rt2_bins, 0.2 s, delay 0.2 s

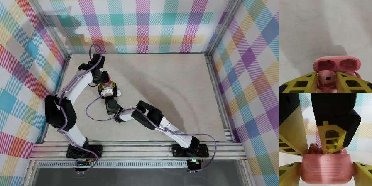R 388 193 128, 96 21 19, 21 -98 2, 60. L 406 212 150, 42 0 -91, 18 -98 9, 22. Camera -150 -24 942, 50 1 -87, 0 -100 -1

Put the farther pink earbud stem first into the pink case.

0 128 128 128 128 128 128 202 128 128 128 128 128 128 154
